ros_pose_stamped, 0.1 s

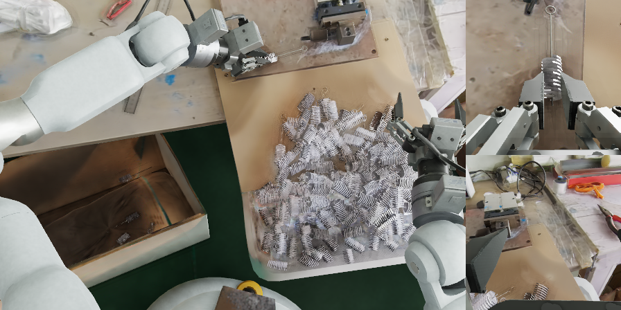R 533 -214 173, 95 13 -27, 14 -99 0, 98. L 604 88 16, 38 -60 -70, -85 -53 0, 17. Camera 109 30 1090, 25 6 -97, 25 -97 0
right_pose: {position: {x: 0.5330, y: -0.2144, z: 0.1733}, orientation: {x: -0.796, y: -0.057, z: -0.601, w: 0.040}}
right_gripper: {position: 0.0984}
left_pose: {position: {x: 0.6038, y: 0.0882, z: 0.0157}, orientation: {x: 0.808, y: -0.445, z: 0.337, w: 0.186}}
left_gripper: {position: 0.0169}

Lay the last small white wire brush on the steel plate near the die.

left_pose: {position: {x: 0.6032, y: 0.0869, z: 0.0173}, orientation: {x: 0.808, y: -0.445, z: 0.338, w: 0.186}}
left_gripper: {position: 0.0000}
